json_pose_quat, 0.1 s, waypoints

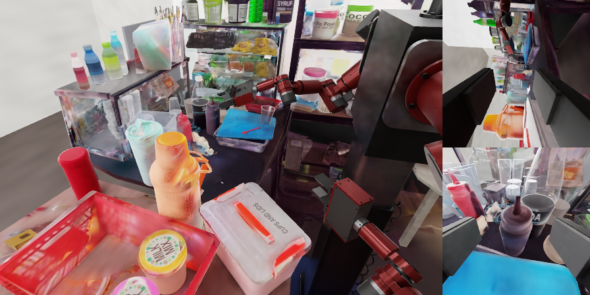R 592 -304 174, 90 13 -41, 14 -99 0, 78. L 182 162 157, 60 -80 1, -3 -4 -100, 43. Camera 307 770 675, 22 -79 -57, -96 -26 -1
{"right": {"position": [0.592, -0.304, 0.174], "rotation": [0.038, -0.837, -0.062, -0.543], "gripper": 0.078}, "left": {"position": [0.182, 0.162, 0.157], "rotation": [0.209, -0.239, 0.662, -0.679], "gripper": 0.043}}

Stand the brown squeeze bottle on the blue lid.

{"right": {"position": [0.632, -0.298, 0.154], "rotation": [0.040, -0.836, -0.062, -0.544]}, "left": {"position": [0.182, 0.163, 0.157], "rotation": [0.210, -0.239, 0.663, -0.678], "gripper": 0.042}}
